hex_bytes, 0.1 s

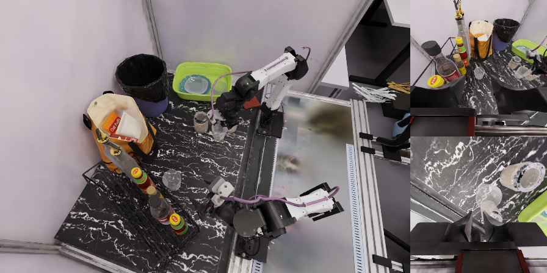R 106 825 561, -34 93 -13, -48 -5 88, 28. L -20 628 183, -75 9 65, 65 -1 76, 69. Camera 972, 0 86 52, 100 0 0

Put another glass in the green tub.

7F07FC8408068097FEACF800800800800800800315
